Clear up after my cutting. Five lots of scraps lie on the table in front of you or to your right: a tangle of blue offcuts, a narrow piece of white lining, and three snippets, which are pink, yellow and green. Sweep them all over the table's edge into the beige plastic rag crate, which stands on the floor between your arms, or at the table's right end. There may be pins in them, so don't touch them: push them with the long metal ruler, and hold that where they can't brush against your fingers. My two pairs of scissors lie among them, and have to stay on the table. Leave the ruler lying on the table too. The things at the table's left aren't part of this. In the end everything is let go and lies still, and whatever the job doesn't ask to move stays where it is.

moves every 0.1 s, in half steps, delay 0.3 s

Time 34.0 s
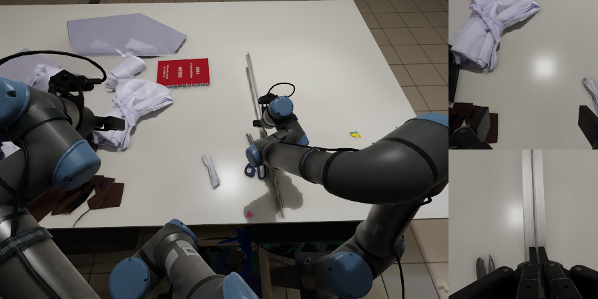C561 R542726409497592540599498511004 L415637345500589546600499503087

R480496499502498500496
R476496501
R466496500502494500496
R466500498
R466502498500494500496
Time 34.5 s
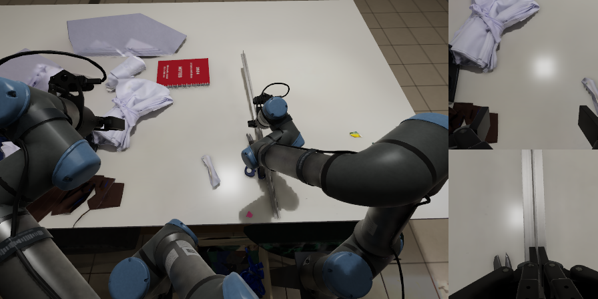C561 R536724408496591541599498513004 L415637345500589546600499503087

R466500498500494500496
R468500499500494500496
R470500499
R470502497500496500496
R470500497500494500496
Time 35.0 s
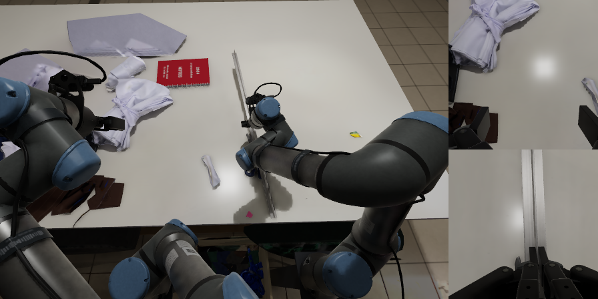C561 R529723408494591542598498517004 L415637345500589546600499503087

R468502495500492500496
R466500496500492500496
R466502494500494500496
R466500496502494500496
R468502495500494500496
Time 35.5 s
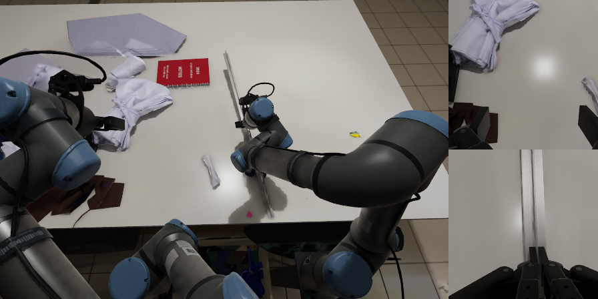C561 R522723407492591541598498522004 L415637345500589546600499503087

R472500499500494500496
R470500495500494500496
R470502495500494500496
R466502492500492500496
R468502495500494500496
